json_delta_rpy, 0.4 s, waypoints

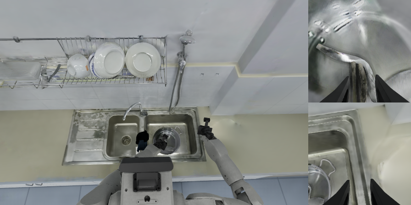R 544 -438 178, 63 -11 -77, -17 -99 0, 27. L 518 -151 -152, 44 -41 -80, -60 -80 8, 34. Camera 44 -11 1518, 48 -3 -88, -2 -100 2

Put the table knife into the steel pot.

{"right": {"position": {"x": -0.7, "y": 0.5, "z": -0.9}, "rotation": {"roll": -0.1, "pitch": 0.1, "yaw": 0.4}, "grip": 0.31}, "left": {"position": {"x": 0.0, "y": -2.0, "z": 2.0}, "rotation": {"roll": -0.1, "pitch": 0.1, "yaw": 0.3}, "grip": 0.44}}
